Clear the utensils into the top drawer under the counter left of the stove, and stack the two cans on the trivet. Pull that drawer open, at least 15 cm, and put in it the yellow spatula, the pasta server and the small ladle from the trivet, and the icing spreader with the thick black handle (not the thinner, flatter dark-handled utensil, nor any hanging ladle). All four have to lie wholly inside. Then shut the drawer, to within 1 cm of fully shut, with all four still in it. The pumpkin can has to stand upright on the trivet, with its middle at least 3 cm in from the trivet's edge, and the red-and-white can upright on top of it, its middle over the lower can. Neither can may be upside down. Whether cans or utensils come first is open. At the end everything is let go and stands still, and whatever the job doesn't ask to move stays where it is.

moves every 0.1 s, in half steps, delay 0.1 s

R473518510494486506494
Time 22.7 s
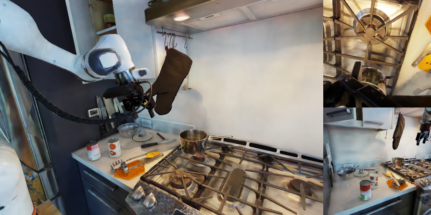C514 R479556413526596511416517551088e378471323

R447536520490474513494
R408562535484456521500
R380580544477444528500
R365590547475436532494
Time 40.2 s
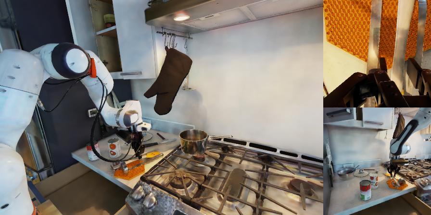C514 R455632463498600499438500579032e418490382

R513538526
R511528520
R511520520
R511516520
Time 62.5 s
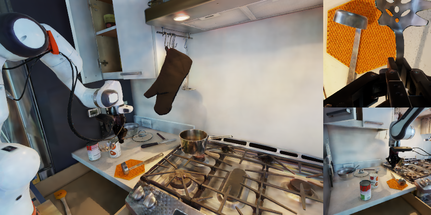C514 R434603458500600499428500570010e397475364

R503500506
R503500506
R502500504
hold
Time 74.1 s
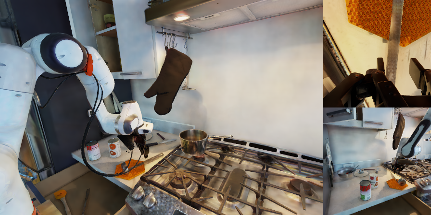C514 R466628459510598520443489582037e422486372

R527574545
R522558538
R519546532
R516536528
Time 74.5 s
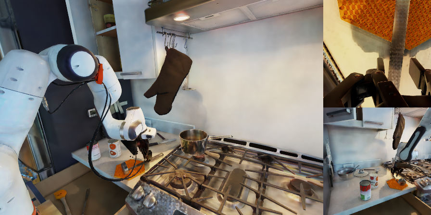C514 R468637462509598520443489581037e427492378

R516530525
R513526521
R512522516
R510520515
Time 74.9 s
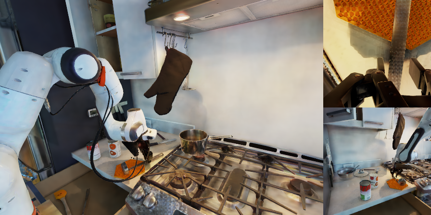C514 R469638463509598520443489581037e427494379

R510518515
R510518515505500499463
R510518515505500499463
R510518515505500499467
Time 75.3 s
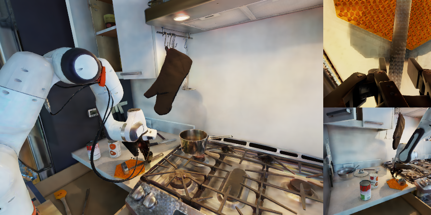C514 R469639463509598520443488581028e428494379

R509518512504500498478
R507516511503500499484
R507514508503502499484
R507514508503502499484
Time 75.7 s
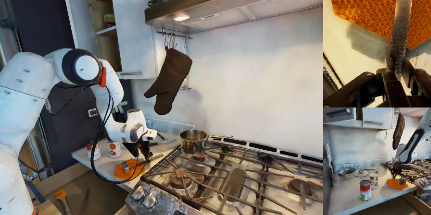C514 R469639464510597521443488581016e428495380

R507512508
R507512508
R507512508
R507512508
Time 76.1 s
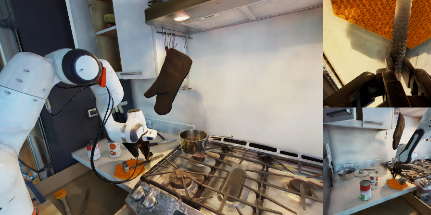C514 R469639464510597521443488582016e428495380

R504492505
R502472504
R487434502
R469396498
R442356492
R416330477
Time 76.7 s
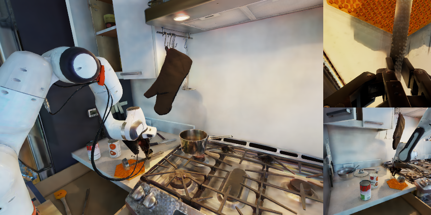C514 R469633467511597524443487581016e425492378

R411340465494500503490
R416358454494500503490
R440408452494500503490
R463450451495498501490
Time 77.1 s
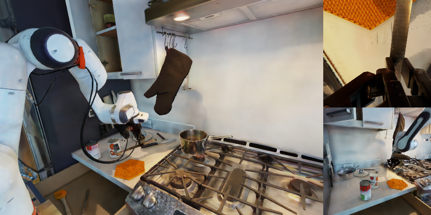C514 R459612469511596524444486582016e415481369

R479480456495498501490
R487494463494498503490
R487496470495498504490
R488492477
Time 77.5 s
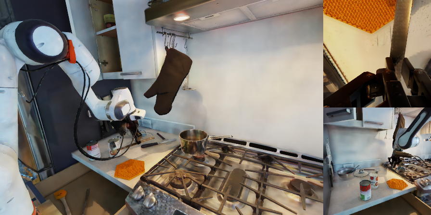C514 R457609466511597523444487582016e410478365

R488490481
R490488485
R493490492
R498494496
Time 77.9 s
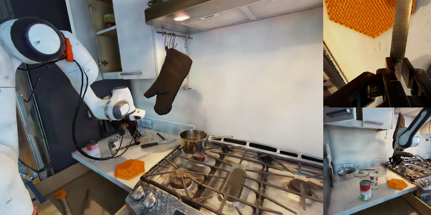C514 R456608463510597522444487582016e409477364

hold
hold
R502504504
R502504504
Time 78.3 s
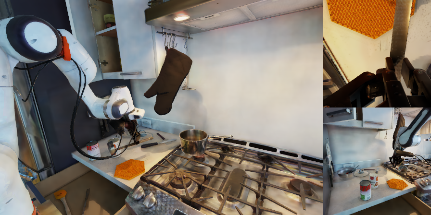C514 R456607462510597522443487582016e408477363

R500504504
R500504504
R500504504
R500504504
R500504504
R500504504
R500504504
R501502505
R501502505
R501500505
R503498506
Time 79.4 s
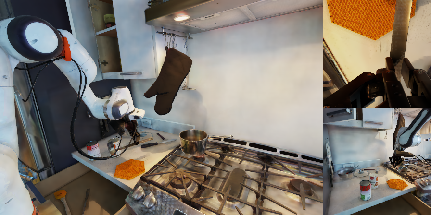C514 R456608462509597521444487582016e409477363

R503498506
R501498505
R502500504
hold
hold
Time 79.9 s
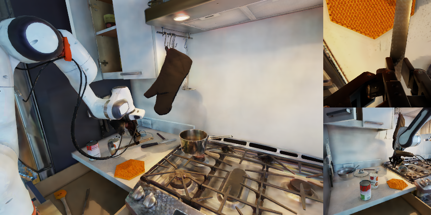C514 R456608463510597522444487582016e409477364

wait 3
R471492497
R442486492
R393478482
R355470468
R336472445
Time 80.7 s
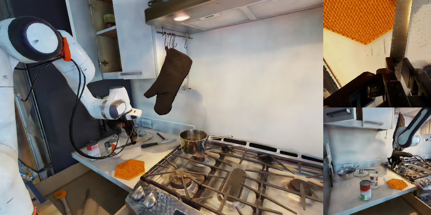C514 R448608465508597522442486581016e406476363

R335476426
R363488412499482490490
R391498408496460486490
R416510406496442484490
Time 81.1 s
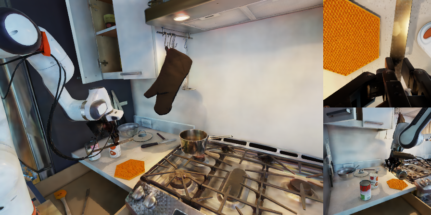C514 R423606460507597522438487577016e395472358

R430516409496432484490
R436524410497426482490
R441528411497424482490
R446534409497422482490
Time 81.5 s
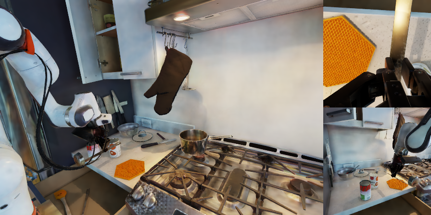C514 R410610450505597522415493552016e388471352

R451538409497422482490
R456544412497420482490
R460548417497420482490
R463558424497420485490
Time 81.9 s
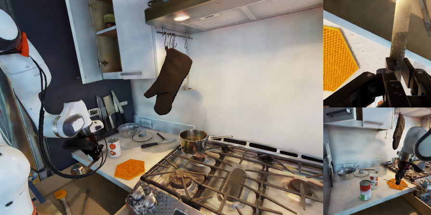C514 R401617439504598521401501513016e387471351

R465566432497420485490
R467590437497442494490
R467612442495462501490
R472646452494480510490
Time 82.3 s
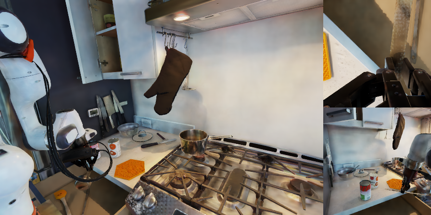C514 R395627431502598522403506478016e389473357

R478672462492490514490
R491694476492496518490
R496708491493498521490
R501708503493498521490
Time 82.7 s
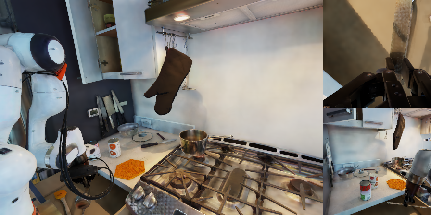C514 R391647424495598518404500473016e399485380

R503706506494498522490
R502676508497498517490
R499646509499500513490
R498610508502500508490
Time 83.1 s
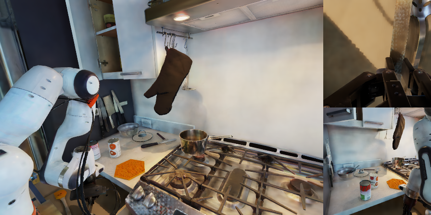C514 R392674424486598514404490473016e414510401

R495582509503498506490
R495548509
R497524505
R500506504
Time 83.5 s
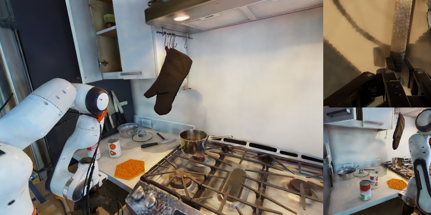C514 R391687425484598514404488473016e418524407

hold
R501496498
R500496496
R500496496
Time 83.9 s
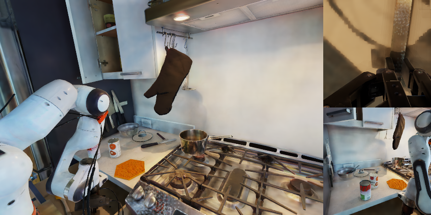C514 R391687425483597515405488473016e419526407

R500496496
R499496495
R499496495
R497496494
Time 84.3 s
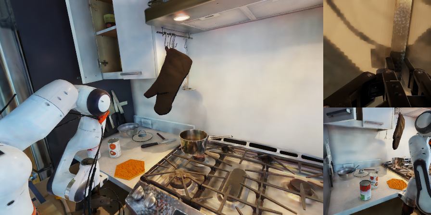C514 R392687425483597515405487472016e420526406

R498496496
R499498497
hold
hold
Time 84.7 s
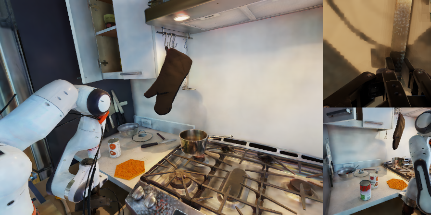C514 R391687425482597515405487472016e420526406

hold
R500496500500500500514
R500494500500500500510
R500466500498500499510
R500438500
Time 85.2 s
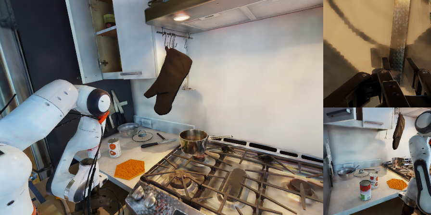C514 R391687425482597515405487472026e420525406

R499400502498502499500
R497372501497504498500
R496342495492510498513
R498322492487514495513
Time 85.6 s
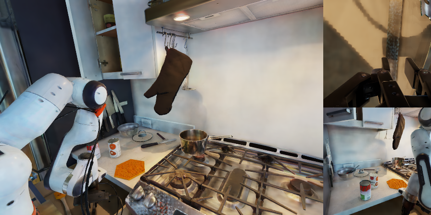C514 R391677426483597517405488473028e417515402

R505312507486516492515
R511310525485518489506
R519328559485518489511
R525346586485520489506
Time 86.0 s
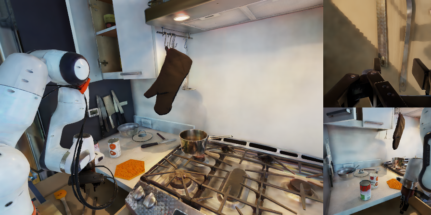C514 R391654430486598514403489479046e410492387

R530368609485520489516
R528384629487520490512
R528392640488520493515
R528398645489520496506
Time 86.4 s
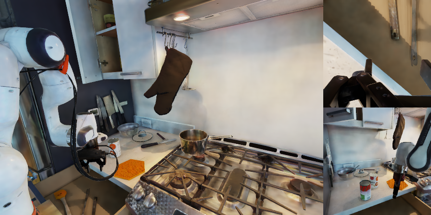C514 R396635445493599509401494488064e401479373

R536400643487520495512
R543402642487520495507
R546404637487518495510
R542410635489518496505
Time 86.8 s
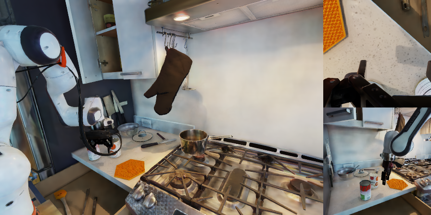C514 R403619464497600506400497498077e399478372

R531432615488514498510
R521454595489510498506
R504480565490506501500
R494498543492504502500
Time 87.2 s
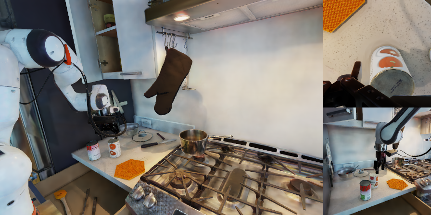C514 R411607479501600503400501505088e400480375

R486506524494502503500
R484506516
R483502513
R484500512
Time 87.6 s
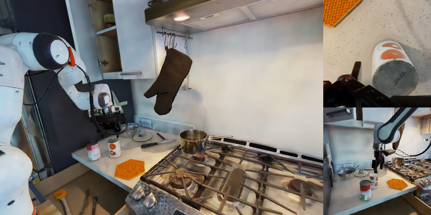C514 R411607481500600502400500506088e401482377

R486498513
R491500508
R497502505
hold
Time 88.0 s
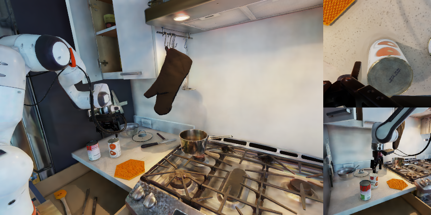C514 R409607483500600500400500506088e401483379

hold
hold
hold
R497498498
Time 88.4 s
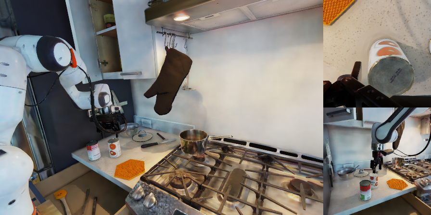C514 R410608483500600500400500507088e402483379

R497498498
R497498498
R497498498
R497498498
R497498498
R498498499
R499498497
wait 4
R499516497
R499536497
R500560500
R500582504
R504584521
R508578534
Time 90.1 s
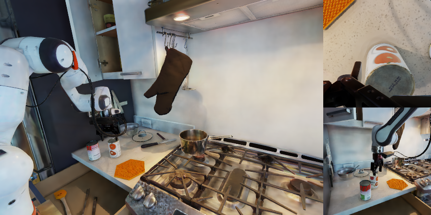C514 R408613482498600499400498507088e402485381

R511556550
R513538565503500495500
R514524568504500493500
R514520564503500495500
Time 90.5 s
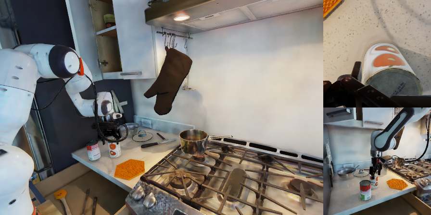C514 R408620485497600499400497506088e404489386

R515518546501500494500
R514518531
R514516520499500495500
R513514514497500494500
